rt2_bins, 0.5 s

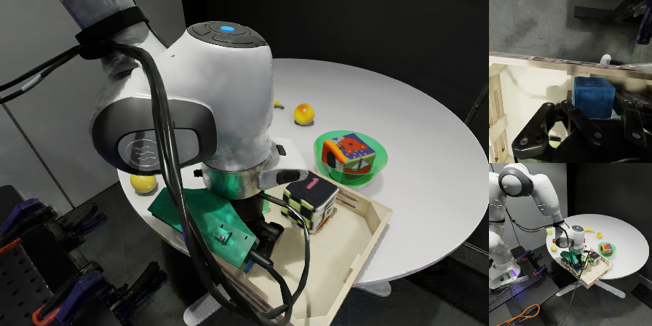R 398 -255 41, 0 0 -100, -9 100 0, 63. Camera 210 -436 461, 56 50 -66, 64 -77 -2

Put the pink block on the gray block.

0 129 129 150 128 128 131 59
